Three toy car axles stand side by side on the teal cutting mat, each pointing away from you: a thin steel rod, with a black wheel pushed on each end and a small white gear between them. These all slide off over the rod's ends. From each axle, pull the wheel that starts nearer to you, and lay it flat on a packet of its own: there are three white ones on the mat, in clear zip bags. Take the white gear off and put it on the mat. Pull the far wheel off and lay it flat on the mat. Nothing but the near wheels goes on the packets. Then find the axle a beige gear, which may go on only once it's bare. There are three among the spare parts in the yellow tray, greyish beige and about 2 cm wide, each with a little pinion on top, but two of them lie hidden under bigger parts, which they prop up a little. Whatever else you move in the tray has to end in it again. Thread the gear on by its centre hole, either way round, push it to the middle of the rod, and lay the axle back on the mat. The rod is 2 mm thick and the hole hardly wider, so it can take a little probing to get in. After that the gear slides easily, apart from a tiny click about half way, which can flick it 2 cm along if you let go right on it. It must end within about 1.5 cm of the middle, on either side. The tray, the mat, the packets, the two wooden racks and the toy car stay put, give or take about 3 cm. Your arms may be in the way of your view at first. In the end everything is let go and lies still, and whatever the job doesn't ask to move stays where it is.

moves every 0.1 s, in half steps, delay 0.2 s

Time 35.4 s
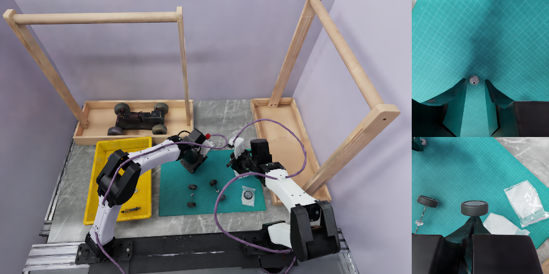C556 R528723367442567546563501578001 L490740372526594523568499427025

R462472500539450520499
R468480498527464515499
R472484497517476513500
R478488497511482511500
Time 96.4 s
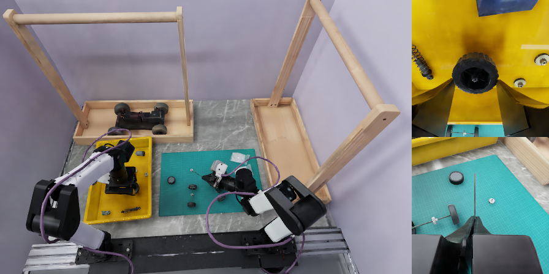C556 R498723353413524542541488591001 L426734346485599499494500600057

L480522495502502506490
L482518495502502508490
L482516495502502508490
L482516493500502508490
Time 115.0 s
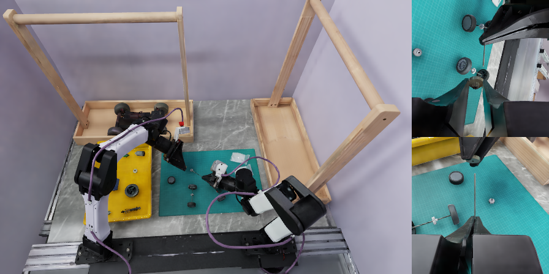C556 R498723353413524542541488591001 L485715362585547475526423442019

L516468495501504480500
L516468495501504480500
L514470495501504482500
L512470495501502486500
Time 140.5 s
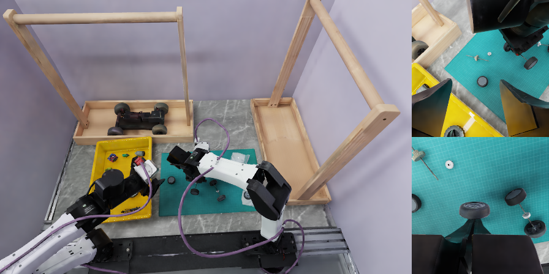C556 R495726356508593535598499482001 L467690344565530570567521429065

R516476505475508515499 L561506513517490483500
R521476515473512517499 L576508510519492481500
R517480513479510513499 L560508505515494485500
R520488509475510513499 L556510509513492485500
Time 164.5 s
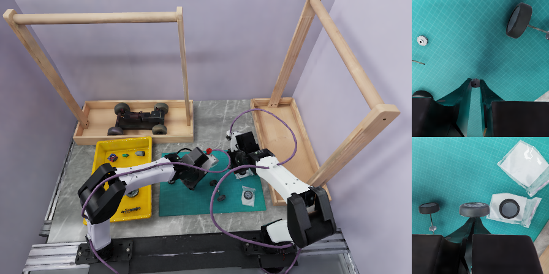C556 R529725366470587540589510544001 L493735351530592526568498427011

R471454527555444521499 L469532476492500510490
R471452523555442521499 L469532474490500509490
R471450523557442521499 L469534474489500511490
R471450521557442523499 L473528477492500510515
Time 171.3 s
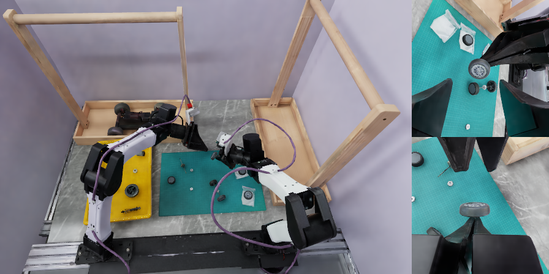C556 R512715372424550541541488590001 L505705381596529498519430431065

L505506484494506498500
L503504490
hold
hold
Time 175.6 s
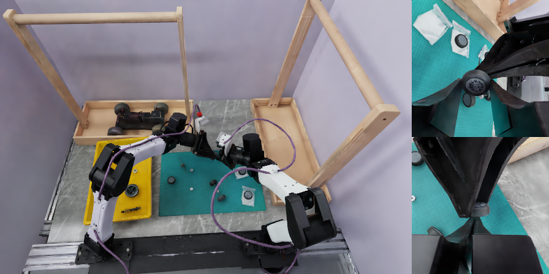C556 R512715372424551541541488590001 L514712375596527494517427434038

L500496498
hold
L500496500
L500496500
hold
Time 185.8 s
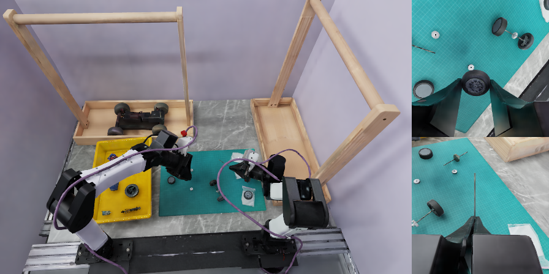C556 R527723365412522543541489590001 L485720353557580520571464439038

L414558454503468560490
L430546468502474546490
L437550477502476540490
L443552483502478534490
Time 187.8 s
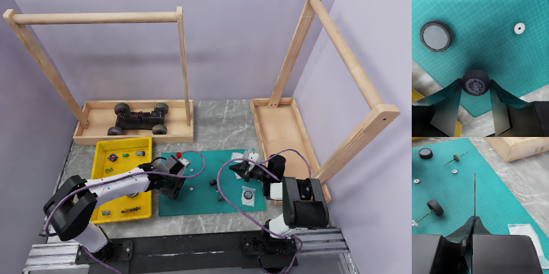C556 R527723365412522543541489590001 L471737342522593529587494452037

L486526501499494510490
L486522501499494510517
L488516501500496508517
L494506502502496504515
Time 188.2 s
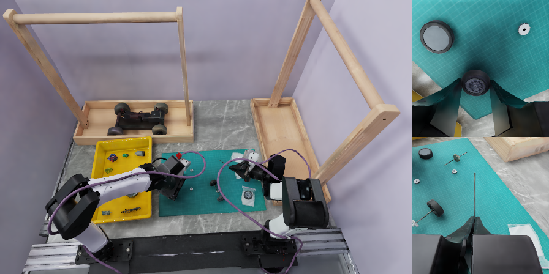C556 R527723365412522543541489590001 L470739343519594529588496453038

hold
hold
hold
hold
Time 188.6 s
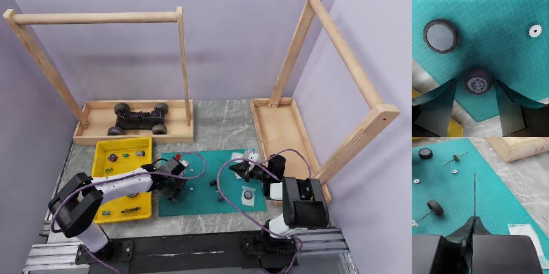C556 R527723365412522543541489590001 L469740343517594530589499454053

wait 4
R488500497 L500486498
R474500493 L500474498
R449500485 L502450500
R427498480 L502426500
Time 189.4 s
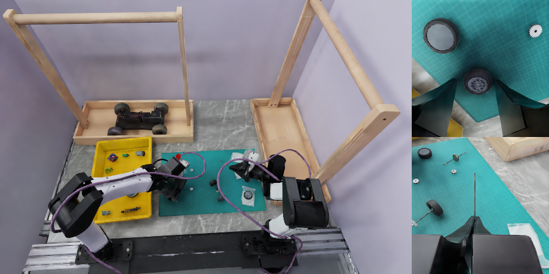C556 R526723365413523543542489590001 L469740343516594530589499455053

R421494482 L491404512500498498493
R424490488504506502500 L479392523498494498493
R450486501504508502500 L473416517496496500494
R458486504504510502500 L449440523490492501500
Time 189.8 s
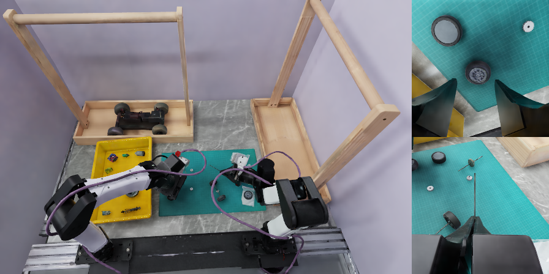C556 R514724359411524539537490592001 L469731344517594530589499455047

R460486506504510502500 L433460525486492503500
R450488499504508502500 L422462534484490503500
R444488495504506502500 L422460542484488501500
R446488497504506502500 L426464542484490501500
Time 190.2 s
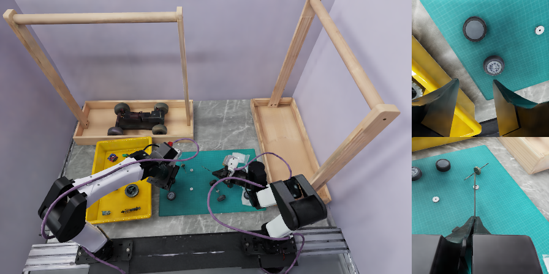C556 R507724358412525540539489592001 L461726348513595529593499463046

R446484499504508504500 L428474538482492501500
R462480508506508504500 L426484536480492503500
R477476517506508506500 L426488536480492501500
R489472523508508506500 L426488538480492501500
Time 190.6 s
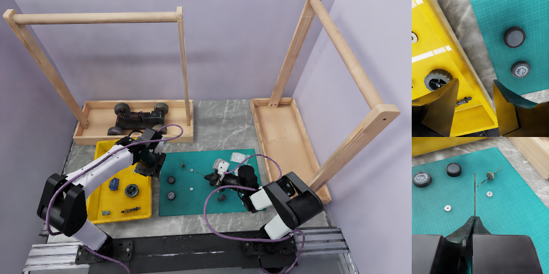C556 R499726354412527539538490592001 L448722357508596525596499473046

R491470522508504506500 L428498538482492499500
R489470519510502506500 L434508535482492499500
R489470517510500506500 L442514529484494497500
R489472515508500506500 L461508518488498497500
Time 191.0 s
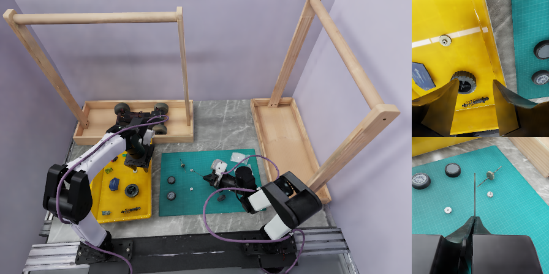C556 R499726355413528542540490591001 L434724365503598518599500484046

R492480510506500504500 L475508515492502496500
R496488504 L485508511494502496500
R498496500 L487512513494502494500
R498498498 L487514515496500494500
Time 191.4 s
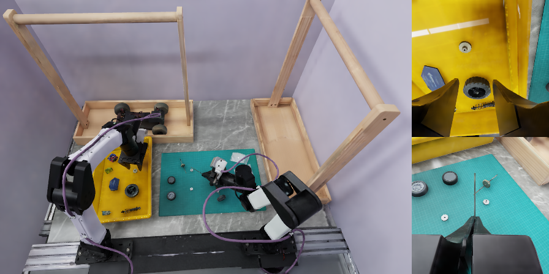C556 R498723357413524542541488591001 L429727367501599513599500487046

L489510517498502494500
L493506520500502494500
L495508518500502494500
L495508518500502494500
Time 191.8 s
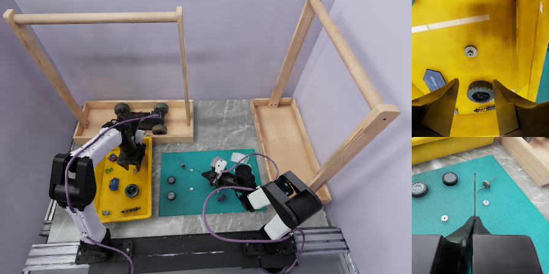C556 R497723356413524542541488591001 L426731368501599510599500488046

L493508518500500494500
L495504514500502494500
L497500512500502494500
L500496508500502494500
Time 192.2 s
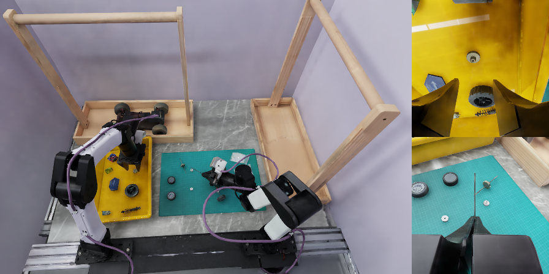C556 R497723356413524542540488591001 L425733369501600510599500489046

L502496508500504494500
L500496506500504494500
L500496506500502494500
L500496506
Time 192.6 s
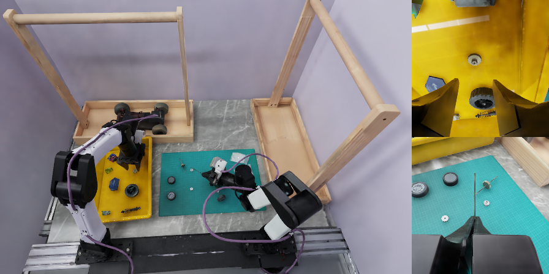C556 R497723356413524542540488591001 L425733370501599510599500489046

L502496506
L504494506
L504494504
L502496502
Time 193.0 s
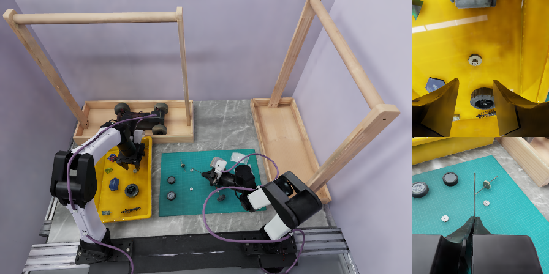C556 R497723356413524542540488591001 L425733370503599510599498488046

hold
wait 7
L498508498498500500494
L498518502500500500494
L498528502500500500495
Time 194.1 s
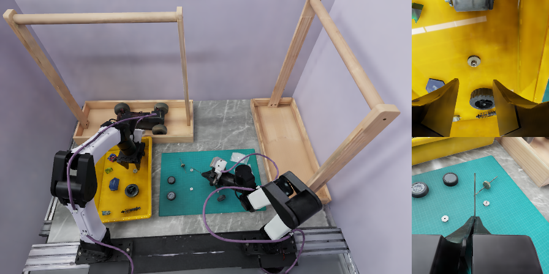C556 R497723356413524542540488591001 L425732371504599511599497488046

L498534504
L498536504
L496536500
L496536496
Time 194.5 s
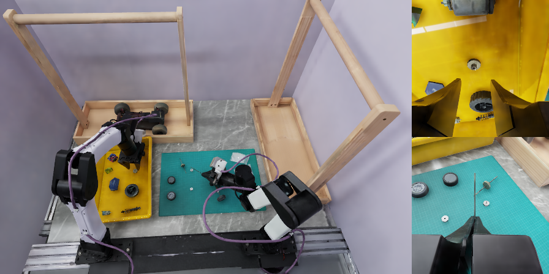C556 R497723356413524542540488591001 L425734372504599511599497488040

L496538494
L496538494
L496536492
L496530492
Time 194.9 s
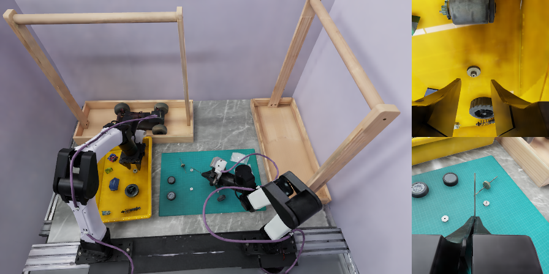C556 R497723356413524542540488591001 L425737372504599511599497488040

L496524492
L496520492
L495520490
L495520490
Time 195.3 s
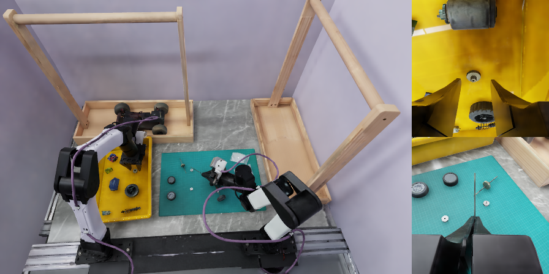C556 R497723356413524542540488591001 L425739373504599512599497488040

L495516490
L498510496
hold
hold
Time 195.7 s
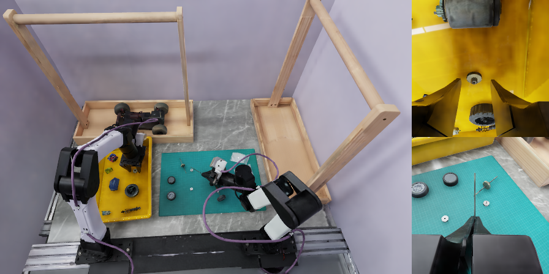C556 R497723356413524542540488591001 L425741371504599510599497488040

hold
hold
hold
hold
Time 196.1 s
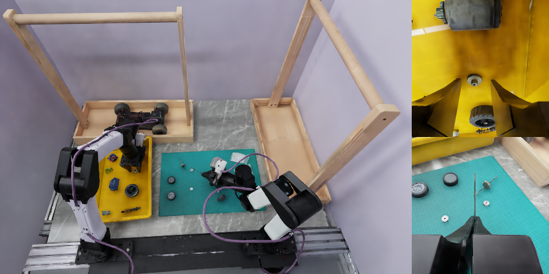C556 R497723356413524542540488591001 L425741371504599511599497488040

L500500498
L498502498
L498504500
L498506500
L498510500
L498510502
L498508502
L498504504
L498504504
L498502504
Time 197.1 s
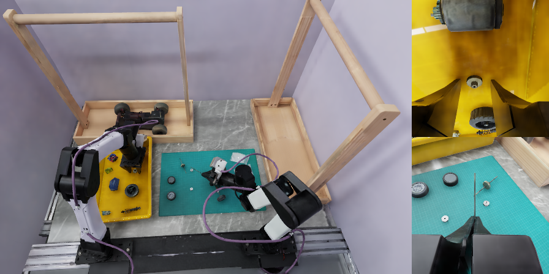C556 R497723356413524542540488591001 L425742371504599510599497488040

L498502504
L498502504
L498502504500500500472
L498502504500500500472
L502502502500500500480
L506502502500502500494
L506502502500500500494
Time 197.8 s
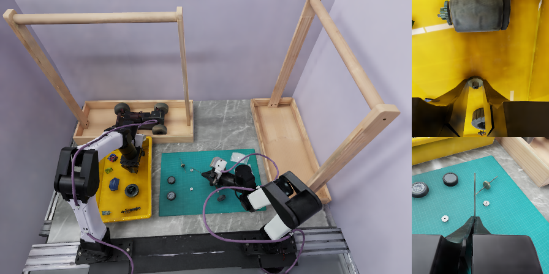C556 R497723356413524542540488591001 L424742371503599510599498488019

L506502502500500500494
L504502502500500500504
hold
hold
hold
L504502502
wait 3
L502496502
L502492502
L502482502
L502472502
L504448502
L506424502500502498500
L528404501501510484500
L548392496501516472500
L567392491500524460500
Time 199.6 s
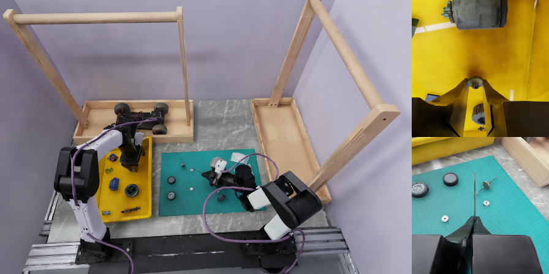C556 R497723356413524542540488591001 L424738372504599510599497488019

L577394488500528454500
L585404486501532450500
L589414482501534446500
L591420481501534446500
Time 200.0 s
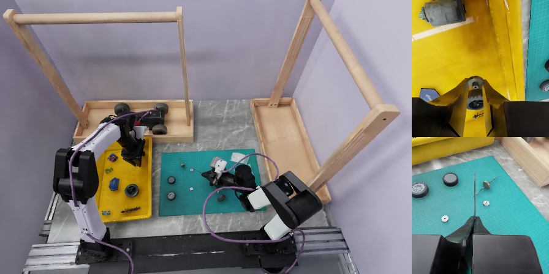C556 R497723356413524542540488591001 L433729373523597508595479478019

L591424483501534444500
L591430485501534444500
L593436485501534442500
L593444485499534442500
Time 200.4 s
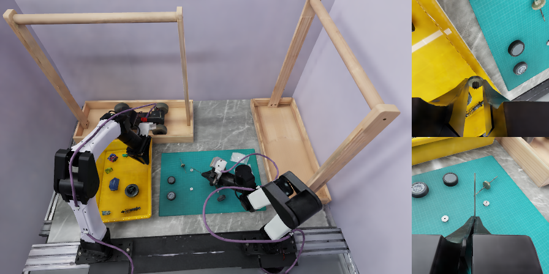C556 R497723356413524542540488591001 L443722372543590504585460466019

L593444483499534442500
L593442485499534442500
L591438485499532440500
L591438485499532440500
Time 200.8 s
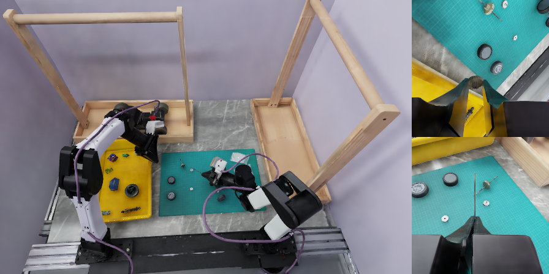C556 R497723356413524542540488591001 L456718372565575494565440454019

L589438484499532440500
L595440481499532440500
L595442477499530442500
L575446478498524454500
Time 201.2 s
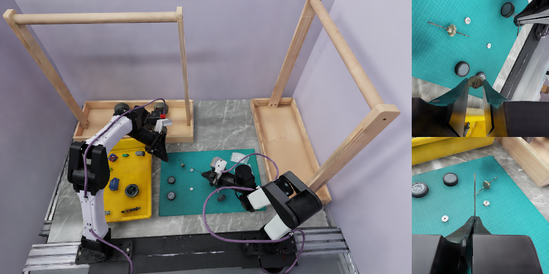C556 R497723356413524542540488591001 L468716372580558484542427446019

L563454477498516464500
L551458481499510472500
L547464480499506478500
L541470484499504482500
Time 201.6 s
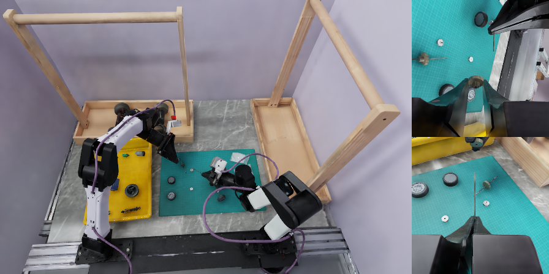C556 R497723356413524542540488591001 L477714369585545475525421443019

L537476480497502486500
L531476482495500488500
L527476483495498488500
L525470485497498488500
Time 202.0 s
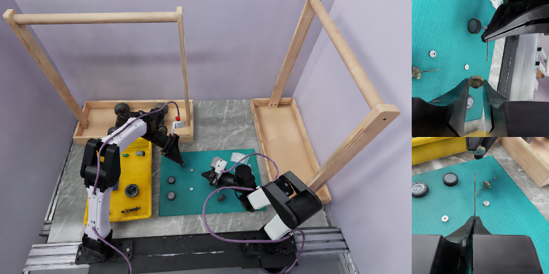C556 R497723356413524542540488591001 L481716368586543473521421442019

L525468483499500488500
L527462483499500490500
L523456485501500488500
L517454487501500490500
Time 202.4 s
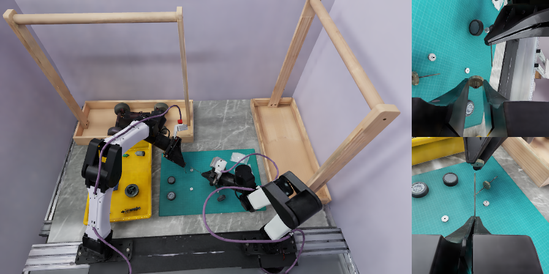C556 R497723356413524542540488591001 L484719367587542473521420444019

L511450489501500490500
L508448490501500490500
L509448488501502490500
L509448488501502488500
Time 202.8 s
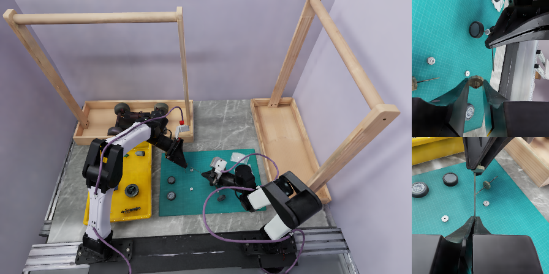C556 R497723356413524542540488591001 L485719367587542473522420444019

L507450488501502490500
L504460490500500492500
L502478492
L500496496
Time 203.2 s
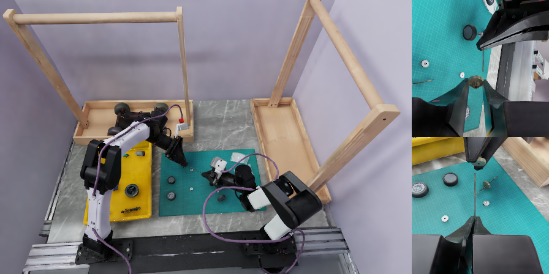C556 R497723356413524542540488591001 L486713366588539474518420442019

L500510496
L498514498
L498514498
L498512500
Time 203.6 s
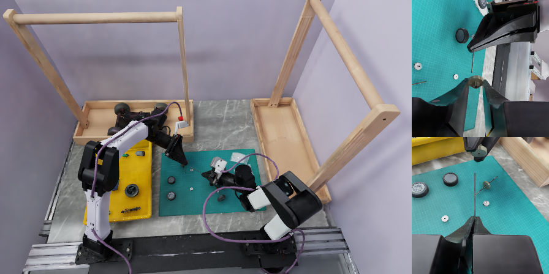C556 R497723356413524542540488591001 L486711366589537474517420442019

L498512500
L498512500
L498512500
L500510502
L500508502
L500506504
L500506504
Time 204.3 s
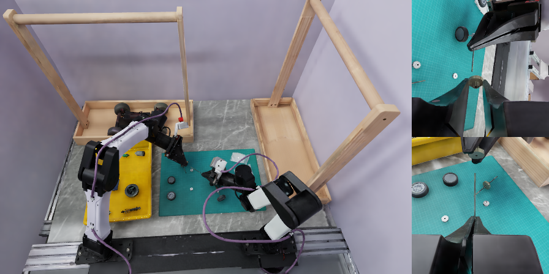C556 R497723356413524542540488591001 L486712365589537473517419443019

L500504504
hold
hold
hold
hold
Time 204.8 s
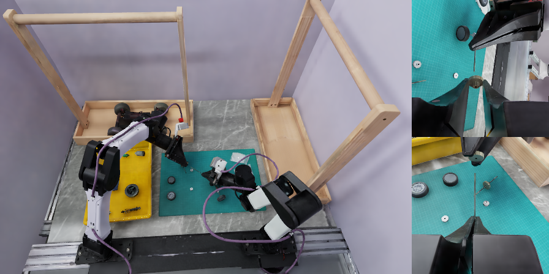C556 R497723356413524542540488591001 L486713365589537473517419444019

R498496502
R496494504
R494488506
R490486507
R485484511
R483484515
R487488513
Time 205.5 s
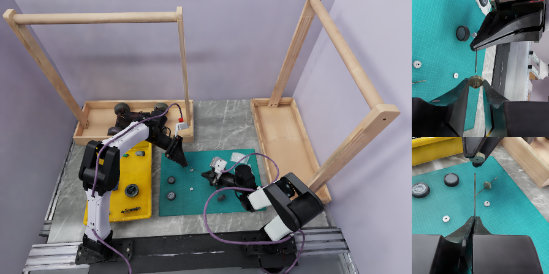C556 R497722356412524542540488591001 L486713365589537473517419444019

R492492510
R496494508
R496492508
R496490508
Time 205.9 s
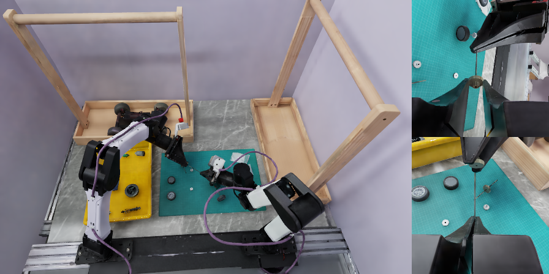C556 R496722357412524542540488591001 L486713365589537473517419444019

R496490508
R496490508
R496494506
hold
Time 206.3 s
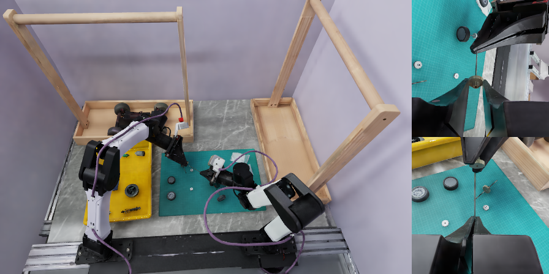C556 R495721358412524542540488591001 L486713365589538473517419444019

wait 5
R498500502
R496498502
R494498502
R496500502
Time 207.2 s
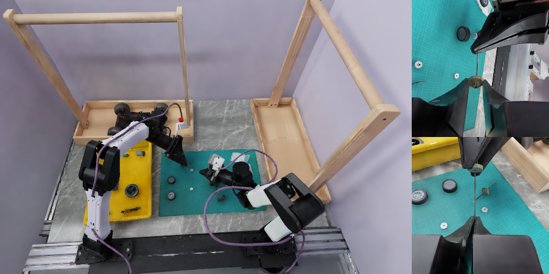C556 R495720358412523542540488591001 L486713365589538473518419444019

R496502502
R498502502
hold
hold
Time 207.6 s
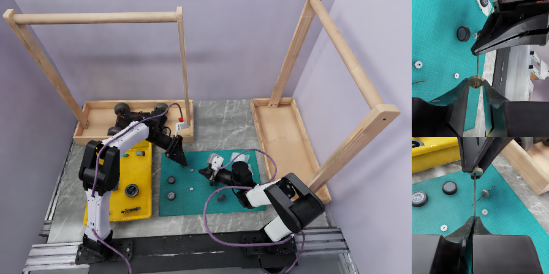C556 R494720358412524542540488591001 L486713365589538473518419444019

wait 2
R498500502
hold
R496498502
R496498504
R496498502
R496498502
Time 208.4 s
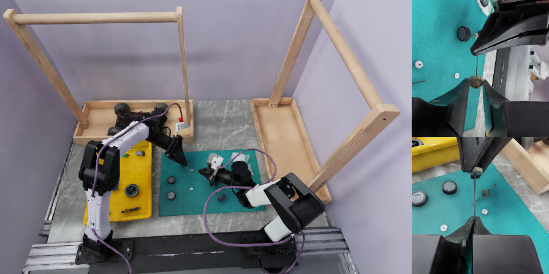C556 R494720358413524542541488591001 L486713366589538474518419443019

R498498502
R498498502
hold
R498498502
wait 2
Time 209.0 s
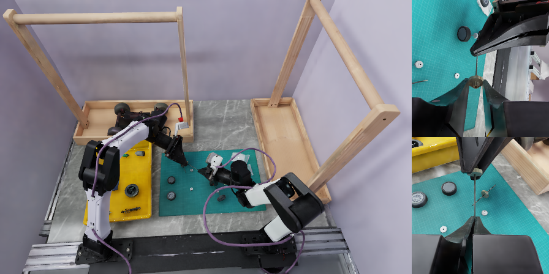C556 R493720359413524542540488591001 L486713366589538474518419443019

hold
L502502496
L506502496
L510506495
L512508493498502498500
L514510491
R502504498 L515514489
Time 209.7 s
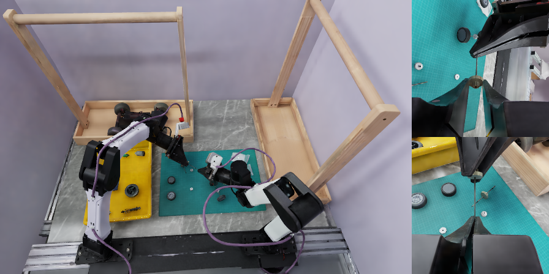C556 R493719359413523543541487590001 L487713366589538473517420442019

R502506498 L515516489494498498500
R502506496 L515518487492498498500
R502506496 L515518487492498498500
R502504496 L515516487
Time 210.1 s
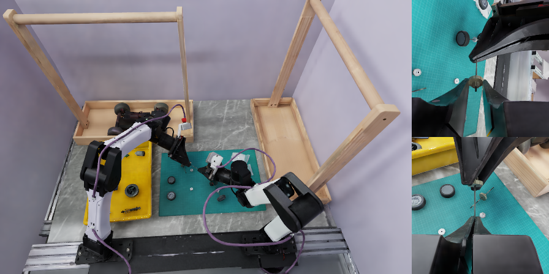C556 R493719359413523543541487590001 L489713365589537473516420442019

R502504496 L511514487
R502504496 L511514487
R502502496 L511512487
R502502496 L511512487
